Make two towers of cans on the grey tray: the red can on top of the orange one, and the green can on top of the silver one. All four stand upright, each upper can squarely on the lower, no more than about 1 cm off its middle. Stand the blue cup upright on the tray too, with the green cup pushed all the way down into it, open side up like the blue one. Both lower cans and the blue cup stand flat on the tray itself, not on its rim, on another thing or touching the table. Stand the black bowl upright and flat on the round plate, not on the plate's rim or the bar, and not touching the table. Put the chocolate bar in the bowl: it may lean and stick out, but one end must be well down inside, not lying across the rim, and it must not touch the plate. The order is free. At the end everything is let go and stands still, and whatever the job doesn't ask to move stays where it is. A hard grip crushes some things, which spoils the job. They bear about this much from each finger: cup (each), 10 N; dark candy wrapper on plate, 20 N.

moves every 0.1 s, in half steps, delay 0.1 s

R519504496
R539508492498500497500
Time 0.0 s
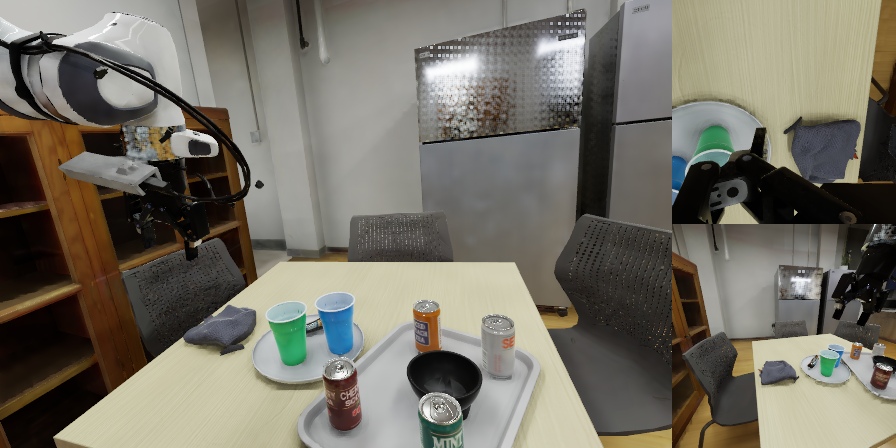C514 R422541387481597518409476533087e415432267

R585520480495500494500
R625530471491500491500
R659542464489500488500
R674548457486498488500
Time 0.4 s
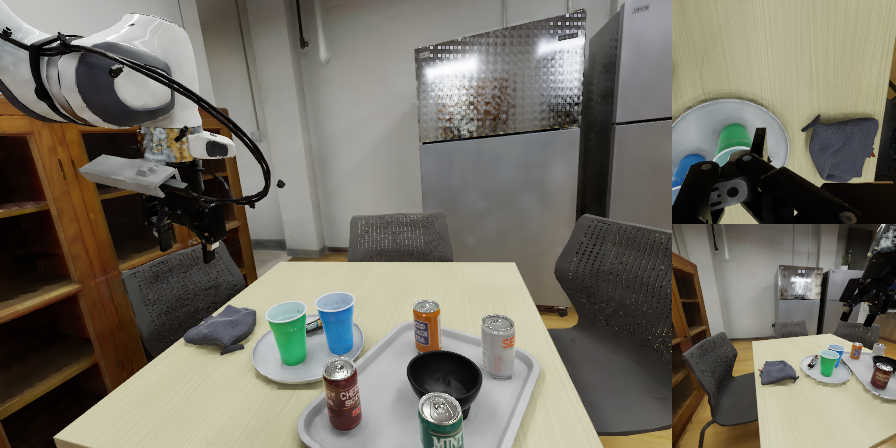C514 R433544384484597516409479535087e416432268

R678554460486498488500
R677558465486496488500
R675566469488496487500
R673574473487496485500
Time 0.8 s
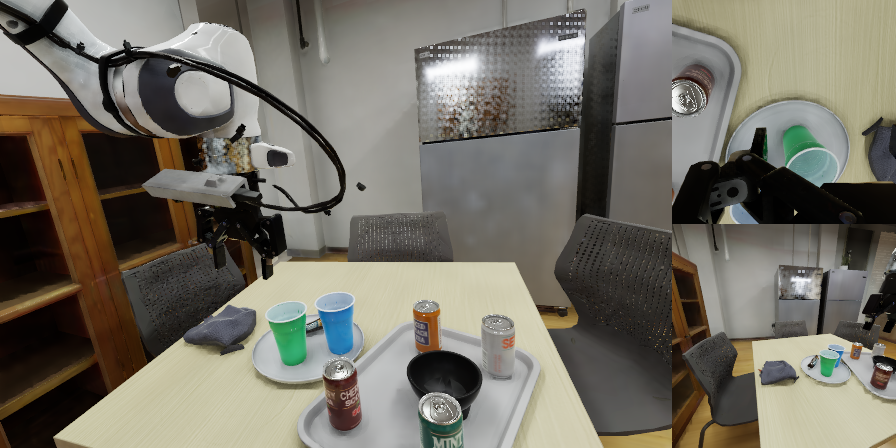C514 R458552376489599511408486537087e419431275

R667592475487496485500
R662604478485496486500
R633618485486496488500
R606628492486496488500
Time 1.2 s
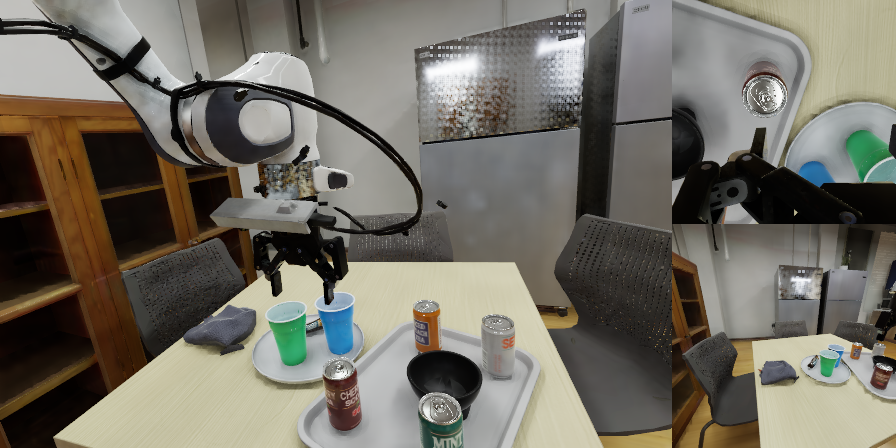C514 R483566370496600505408494538087e427433290

R570612501490496490500
R542592507493494493500
R527554510496494495500
R520524510
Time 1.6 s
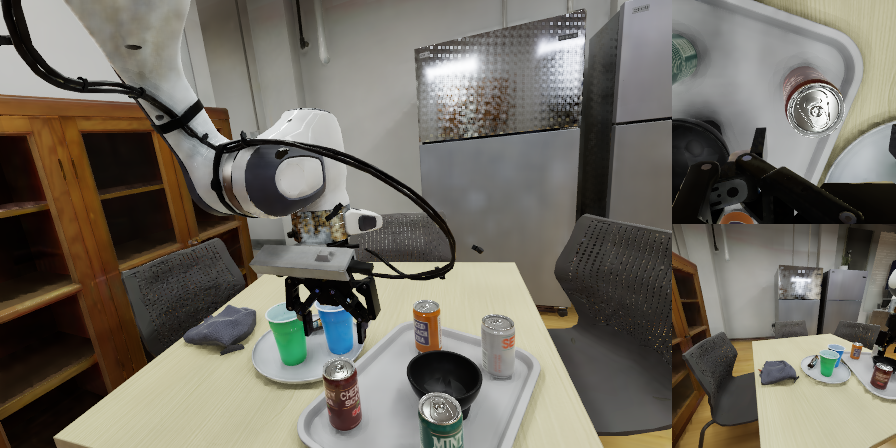C514 R489581369499600500407499538087e433436303

R514502512
R511494512
R510492510
R509494509
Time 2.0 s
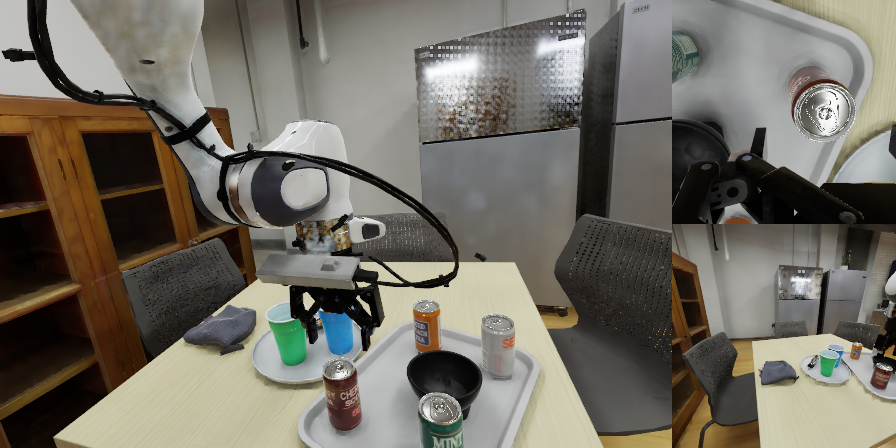C514 R490583369499600499407500537087e435437306

R507496507
R505498504
hold
hold
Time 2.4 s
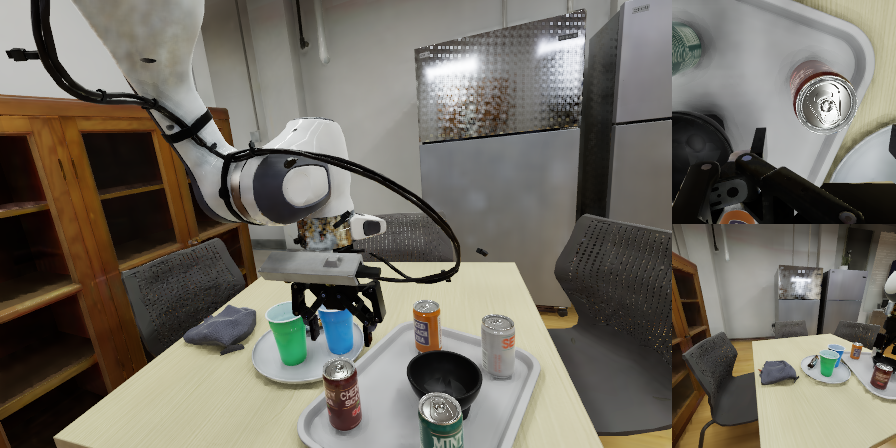C514 R491582370500600500407500536087e435437306

hold
hold
hold
hold
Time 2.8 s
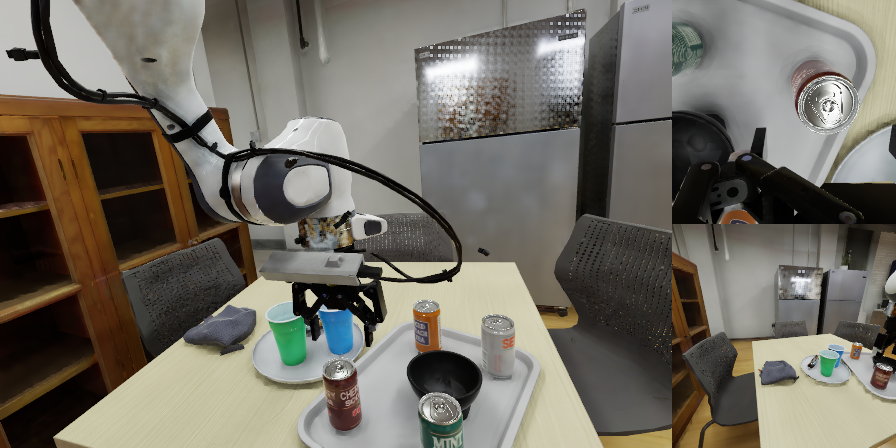C514 R491582370500600500407500536087e435438306

hold
R486522498
R476540495
R478568494
R481586491
R491584491
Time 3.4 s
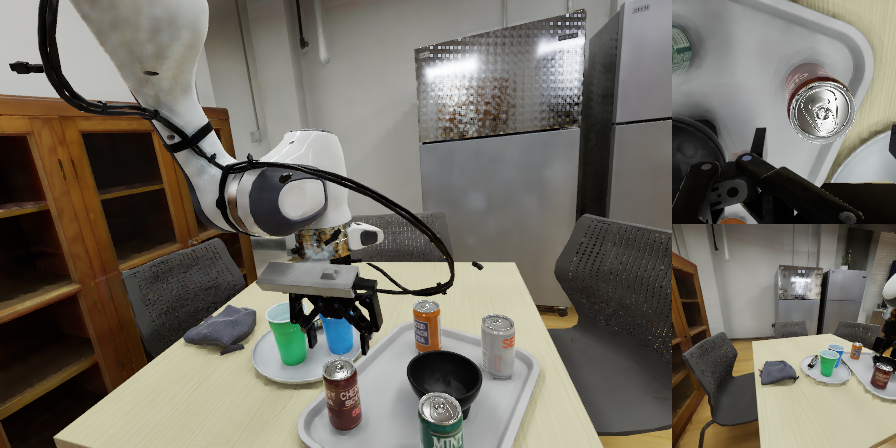C514 R489589370500600501407499536087e437440310

R497576492
R501558494
R503544500
R504524505
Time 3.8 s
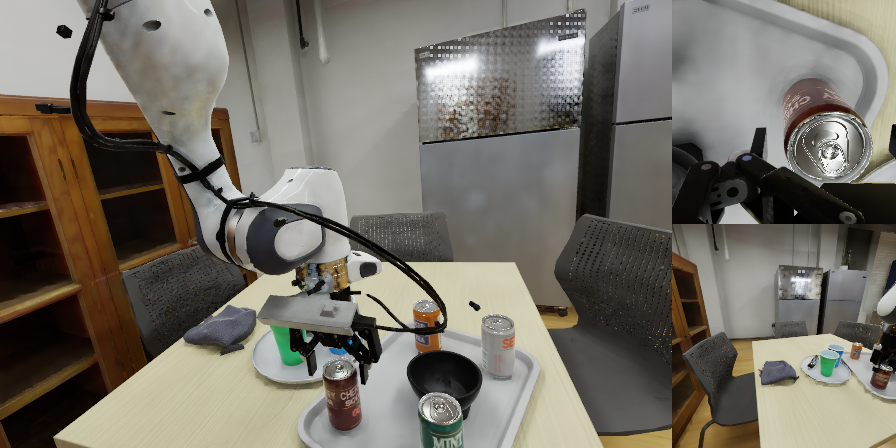C514 R488599369500600500407500536087e440443317

R504510505
R504502505
R502498503
R501498502500500500460
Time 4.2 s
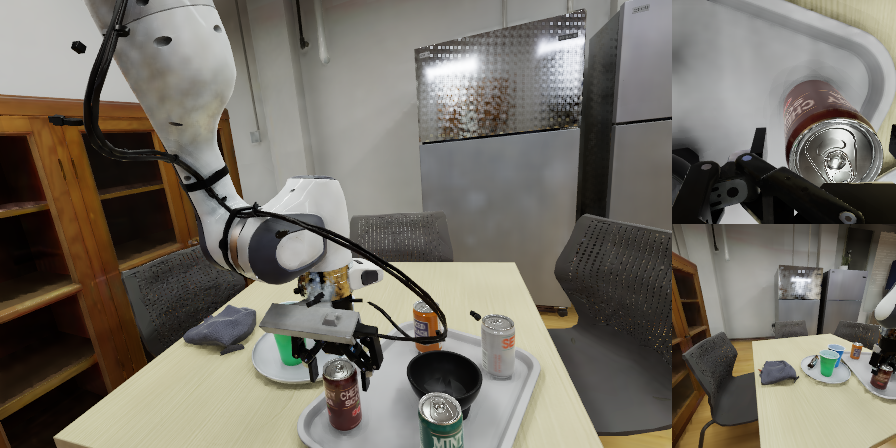C514 R488601369500600500407500536087e441445319

R501498502500500500460
R500498500500500500460
R500498500500500500460
R500500500500500500460
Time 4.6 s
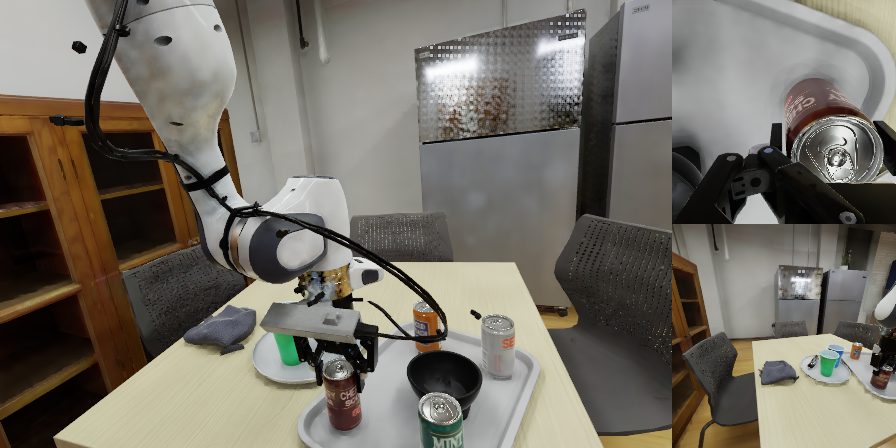C514 R488601369500600500407500536063e441445319

R500500500500500500460
R500500500500500500460
R500500500500500500460
hold
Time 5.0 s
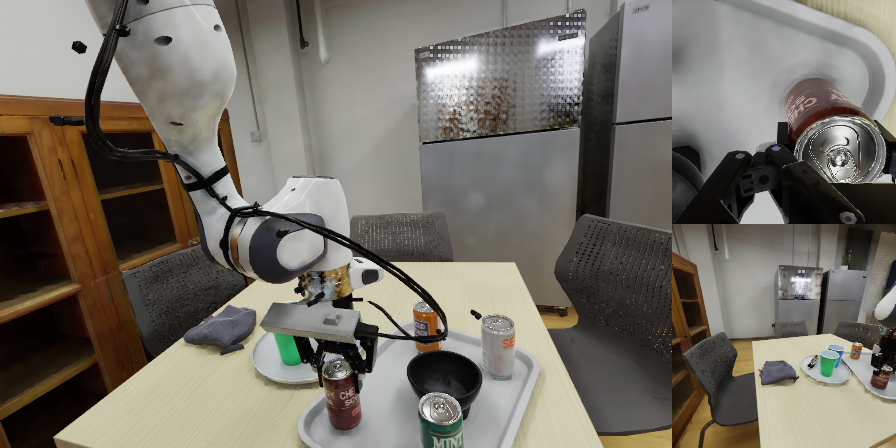C514 R489601370500600500407500536059e441445318

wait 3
R500478500
R500456500
R501406502
R502356503
R509312513
R514288519
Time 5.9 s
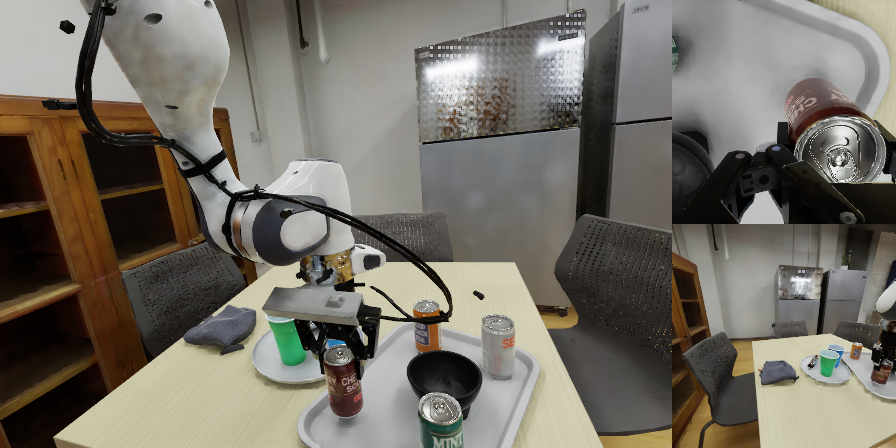C514 R490593371500600500406500535059e438442314

R533290535
R550306548
R575346572496504498490
R597382593493504497490
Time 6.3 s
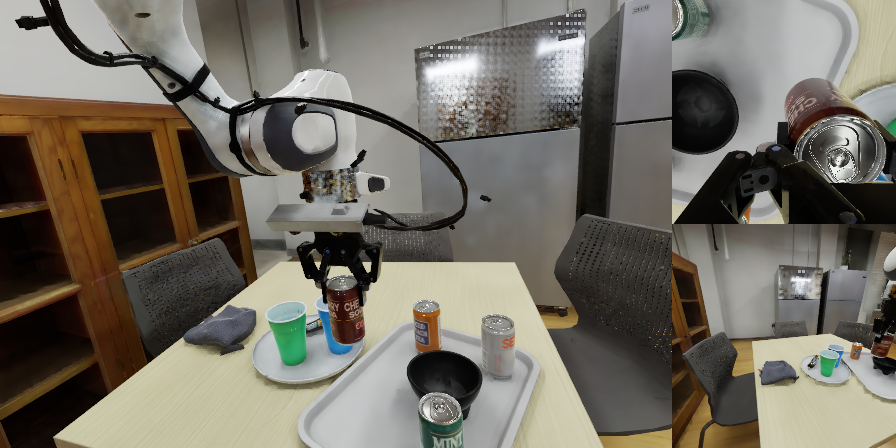C514 R495564379499600503406498534059e433435301

R617430613490504497490
R632468627490504497490
R641500640490504500490
R646518646491502501490
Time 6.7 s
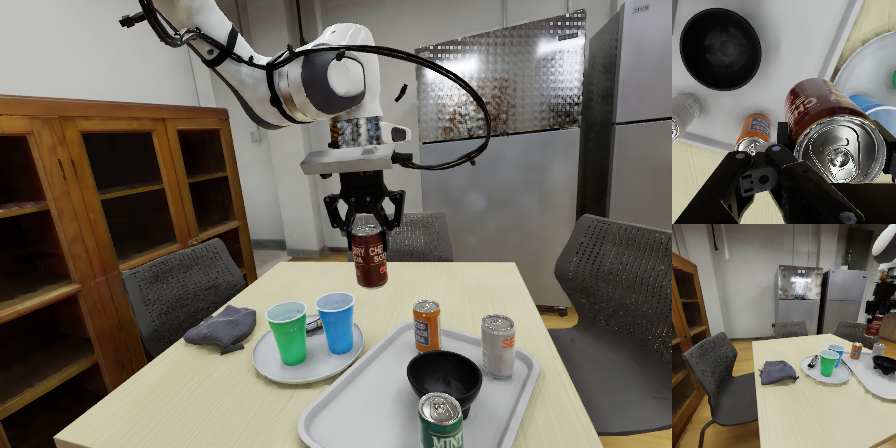C514 R510550394500600504406499535059e437439308

R639528641491502501490
R631530632493500500490
R602534604493500500490
R575534576
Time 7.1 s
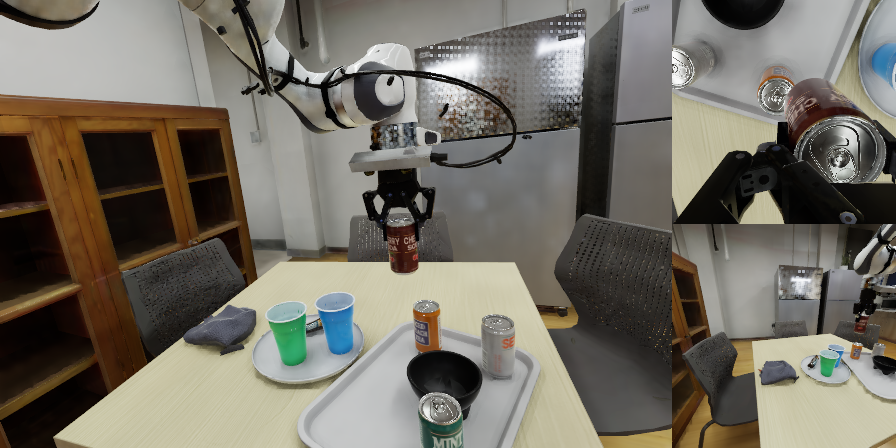C514 R527554413500600502407500536059e448454327

R548520546
R529504526
R515488511
R508480504
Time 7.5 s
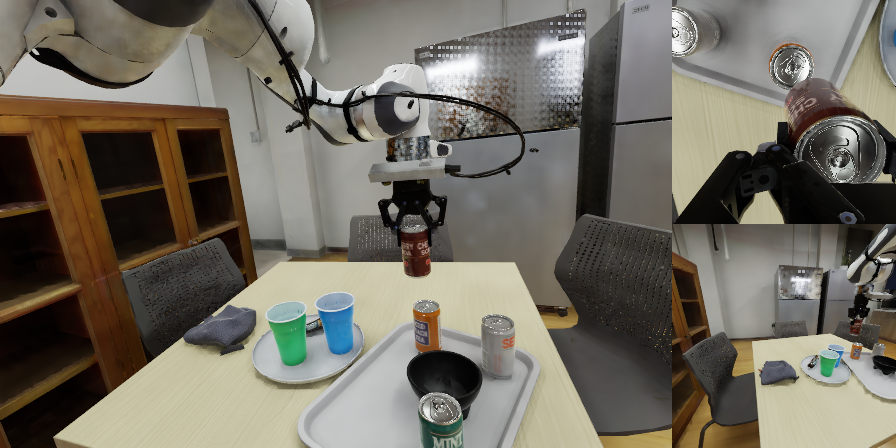C514 R534560420500600500406500535059e454465335

R506480501
R504486499
R503494498
R502502499
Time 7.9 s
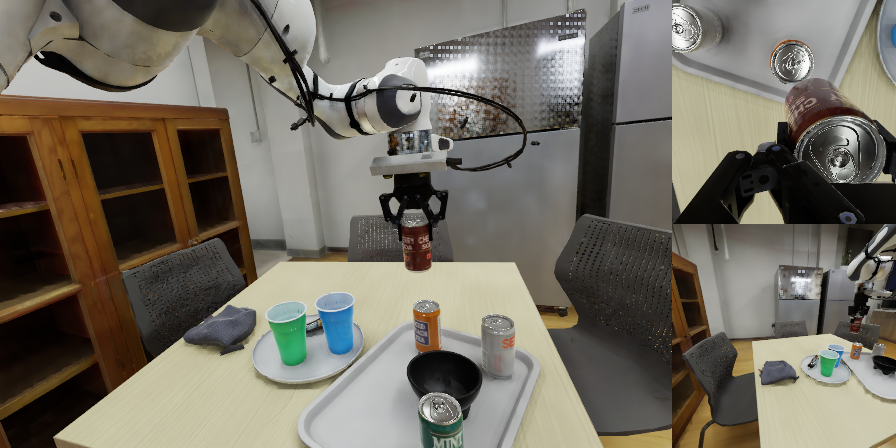C514 R535557421500600500406500535059e454466335

R500506497
R500506500
hold
hold
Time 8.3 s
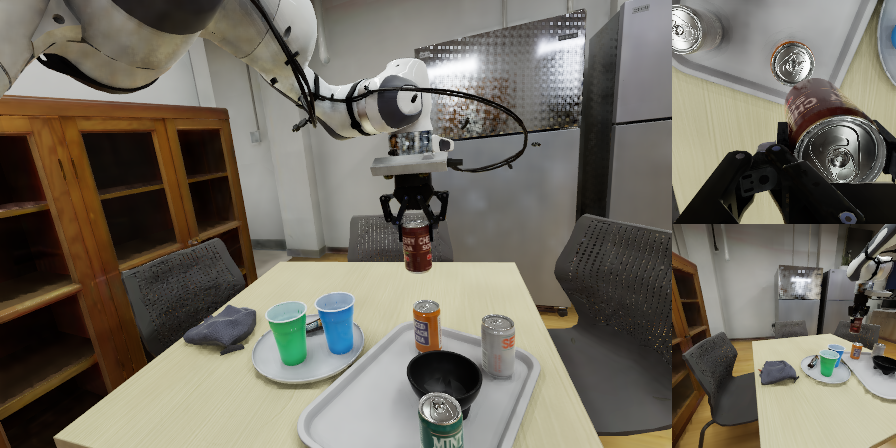C514 R535558421499600499406500535059e455466335

hold
hold
hold
hold
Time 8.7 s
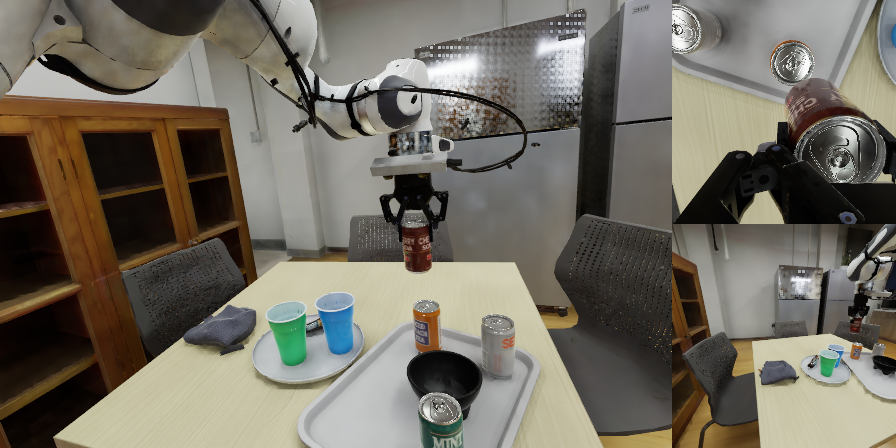C514 R535558421499600500407500536059e455466335

hold
hold
hold
hold
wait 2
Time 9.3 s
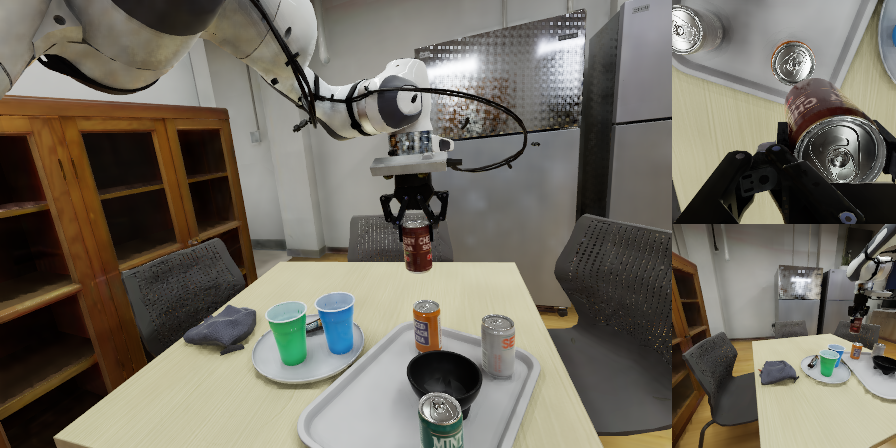C514 R535558421500600499407500536059e455466335

hold
R501506482
R503514466
R505532449
R505548439
R500552446
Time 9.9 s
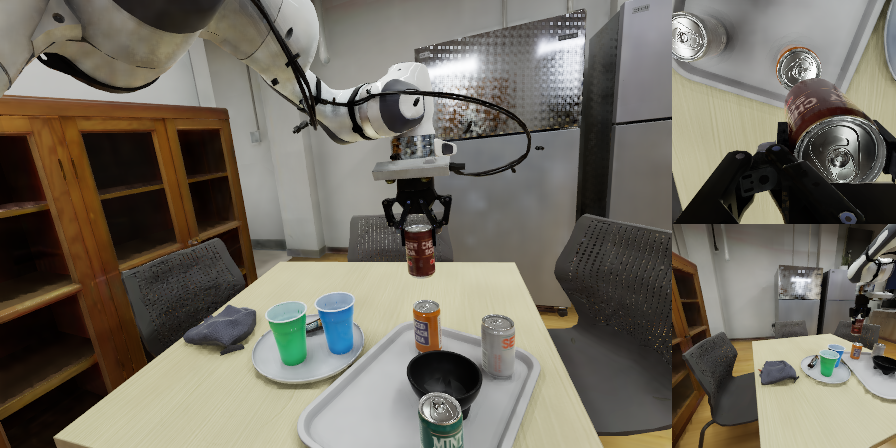C514 R536562417500600498407501537059e455466335

R497550458
R492540471
R491532481504496499490
R492524489504494499490
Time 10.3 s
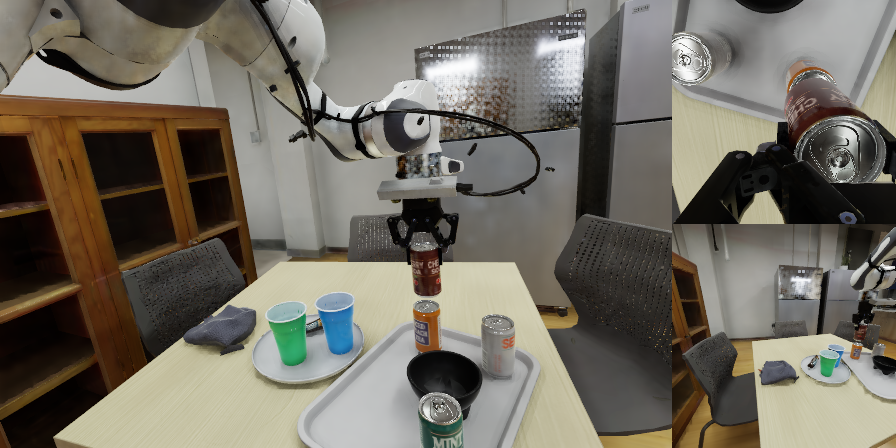C514 R537569413500600498408501538059e455465334

R493520493504494499490
R493516493504494502490
R494514495
R496510495
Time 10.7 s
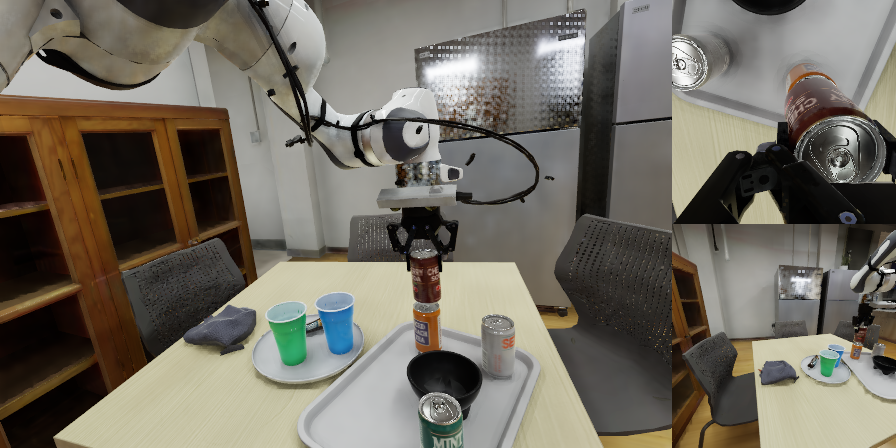C514 R536572412500600498407501538059e455465334

R498508497
R499506498
R499506498
R499506498
R499504498
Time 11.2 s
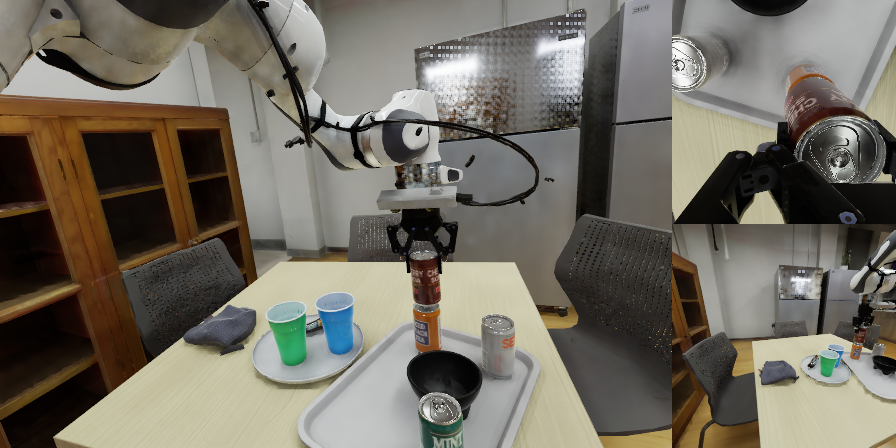C514 R536573412500600498407501536059e455465334

hold
hold
R496496501
R496496501
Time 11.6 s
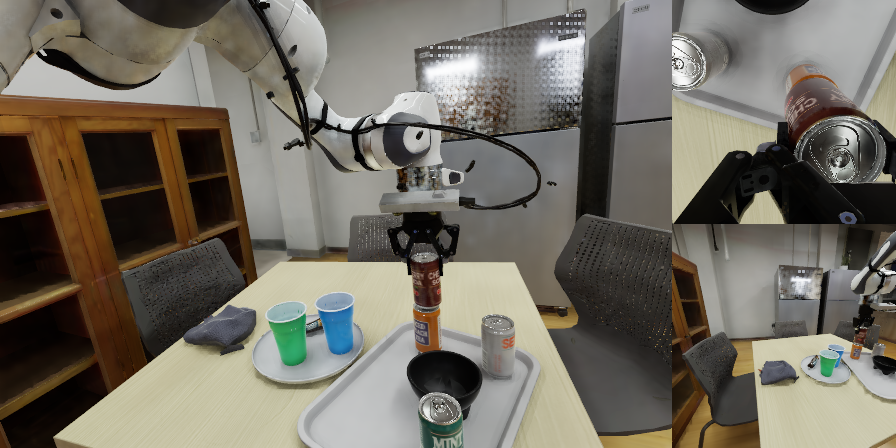C514 R536573412500600499406500535059e456465334

R497496500
R496496498
R496496498
R497496500
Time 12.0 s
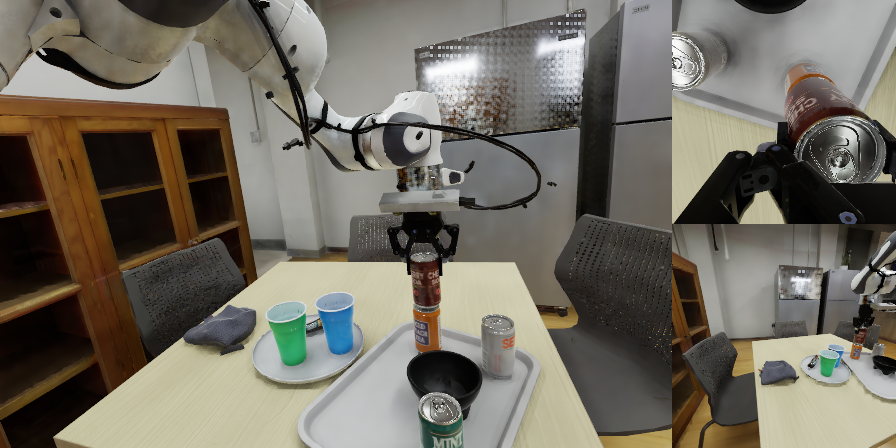C514 R536573412500600500407500536059e455465334

R499498498
hold
hold
hold
R500500500499500498522
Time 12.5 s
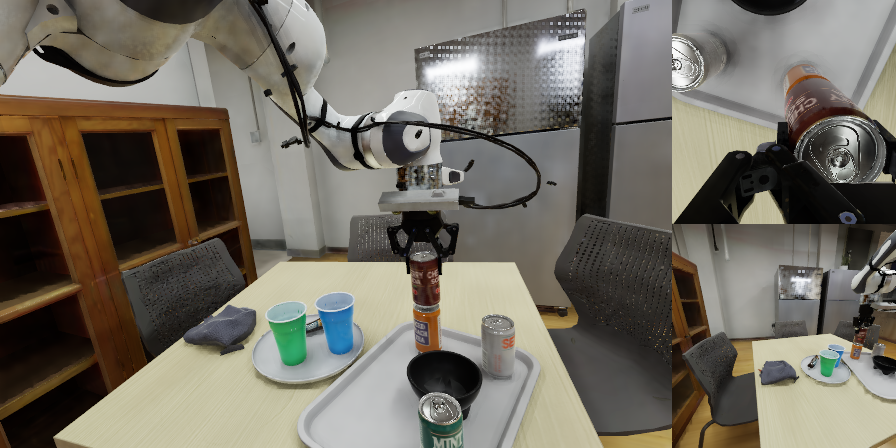C514 R536573412499600500407499536059e455465333

R501500502499500498522
R501500502499500498522
R500502500499500498516
R500504500499502498507
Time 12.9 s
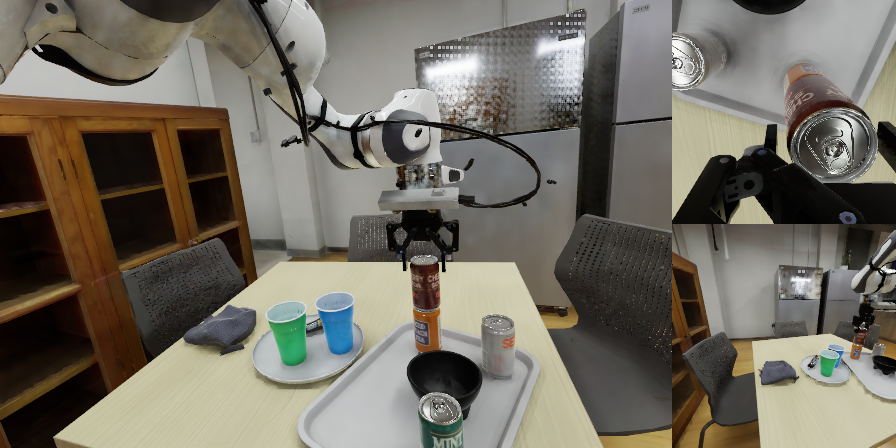C514 R536572412500600500407500536081e455464333

R500508497
R500508497
R503506498
R503504498
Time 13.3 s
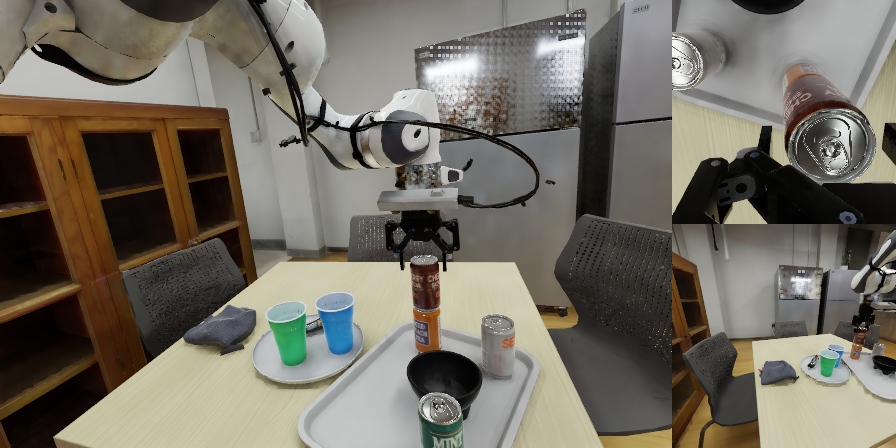C514 R536572412500600500406500535080e455464333

R504502499
R504502499
hold
R503478500
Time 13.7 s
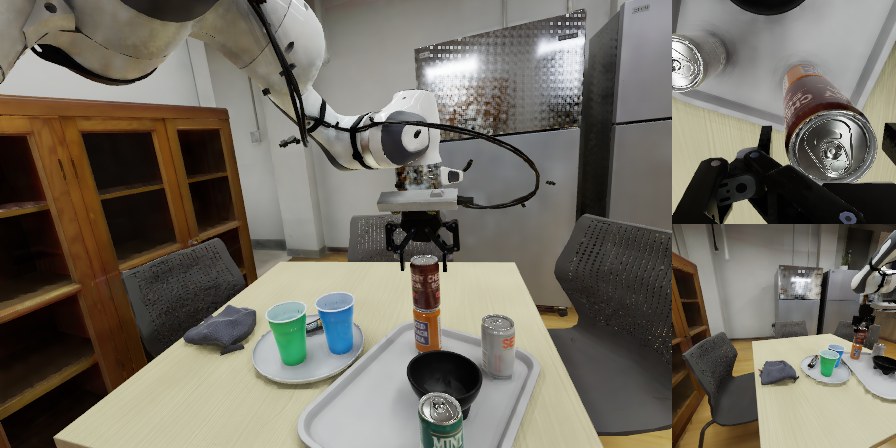C514 R536573412500600500407500536080e455464333

R503456500
R495422469
R487394435
R469404376497498502508
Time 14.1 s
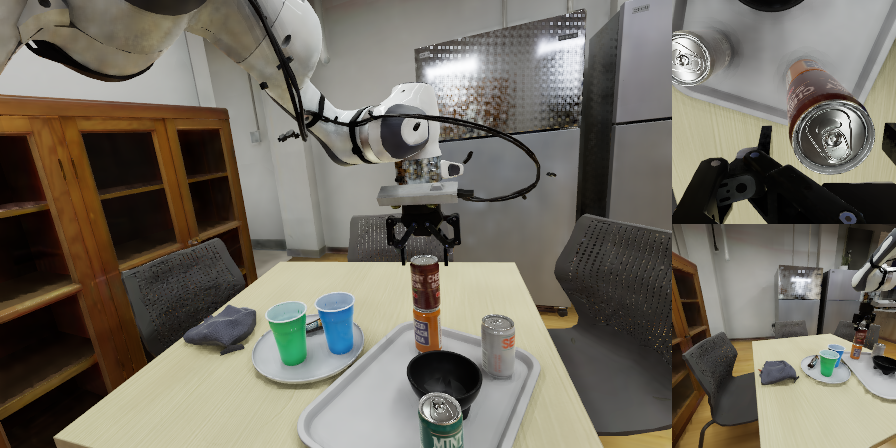C514 R537566411502600501407502537080e453460330

R453424329496498505508
R439454297497496507506
R432476287499494506500
R430496289502492503500
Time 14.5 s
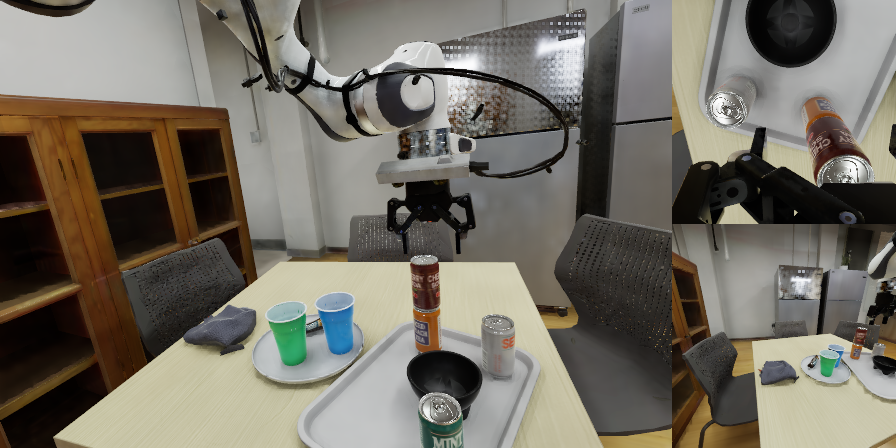C514 R535558390501600499408502539087e448449320

R430506291502492503500
R431532303504492502500
R436552314503492500500
R447584356504492499500
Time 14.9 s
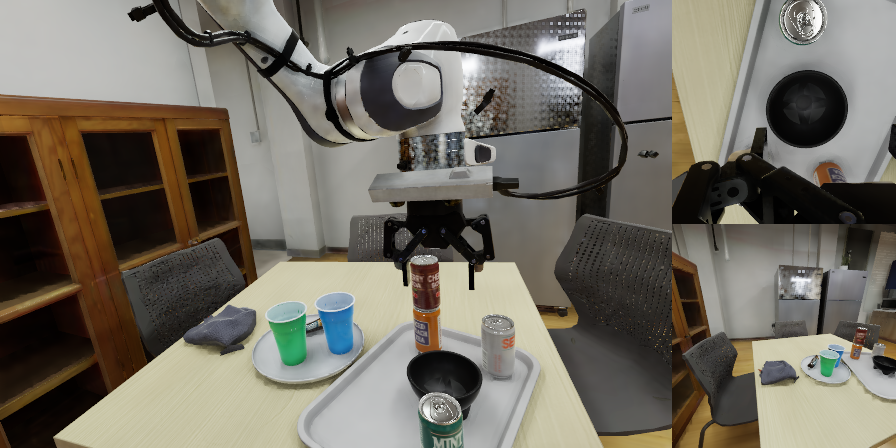C514 R529561360500600498408500539087e442439304

R458608395504492499500
R473600443502492499500
R486586478503494500500
R500554500503494500500
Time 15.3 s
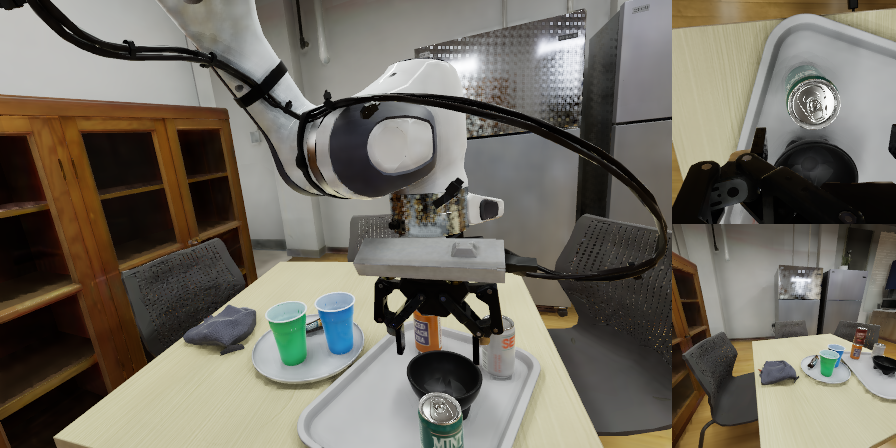C514 R521577342500600498408501538087e441437299

R509528509503494500500
R511512512
R511502512
R511498512
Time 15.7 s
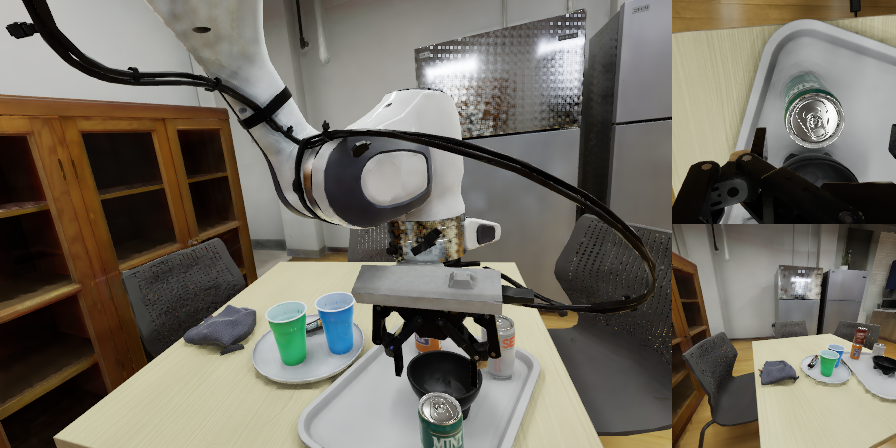C514 R521581342500600498407501538087e443438302

R511498512
R511500509
R509500506
R507502503
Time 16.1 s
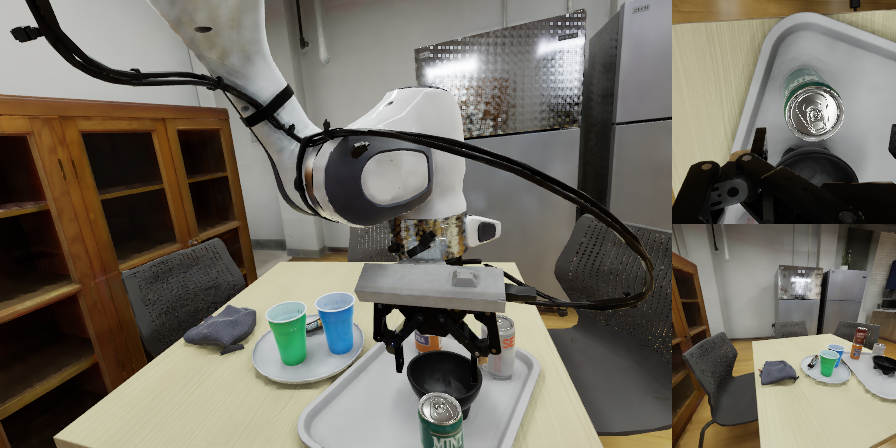C514 R522580343500600500407500536087e443439302

R503504500
hold
hold
hold
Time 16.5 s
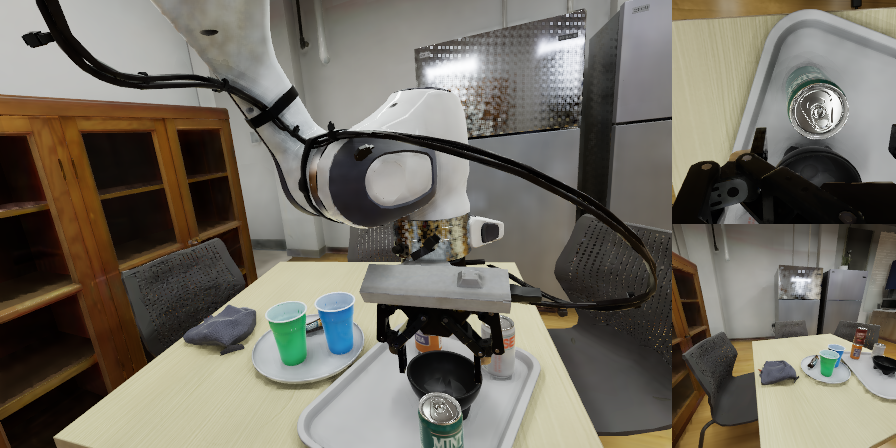C514 R523581343500600500407500536087e444439303

hold
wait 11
R497520500
R497542500
R497570500
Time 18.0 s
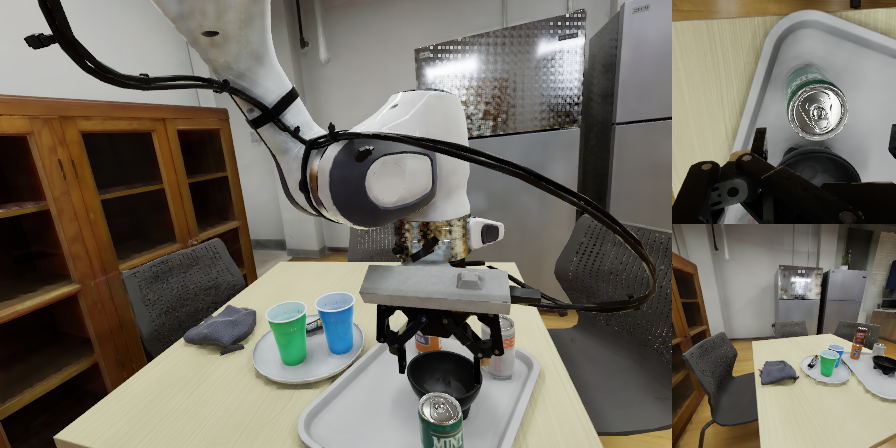C514 R522582344499600500407499536087e445440304

R502592499
R506594498
R510588497
R512570499
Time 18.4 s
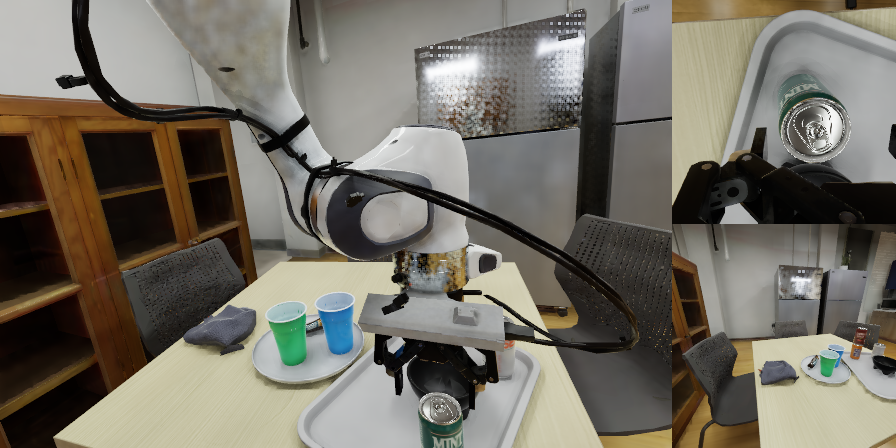C514 R520591343498600500407498537087e448443308

R516554501
R517534503
R517520503501498494500
R515512504501498494500
